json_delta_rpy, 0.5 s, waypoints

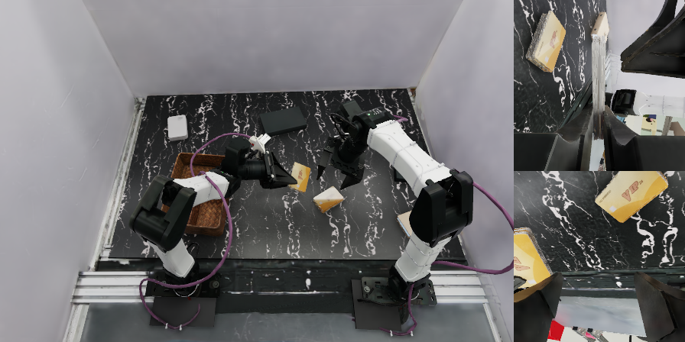R 284 -117 157, 4 21 -98, -29 -93 -22, 72. L 282 1 148, 21 -93 -29, -7 -31 95, 9. Camera -176 64 966, 51 4 -86, 4 -100 -3

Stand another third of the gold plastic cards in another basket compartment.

{"right": {"position": {"x": 8.0, "y": -28.7, "z": -50.8}, "rotation": {"roll": -6.5, "pitch": 4.2, "yaw": -21.9}}, "left": {"position": {"x": 14.9, "y": 81.5, "z": 11.7}, "rotation": {"roll": 25.6, "pitch": -3.5, "yaw": 0.9}, "grip": 0.00}}
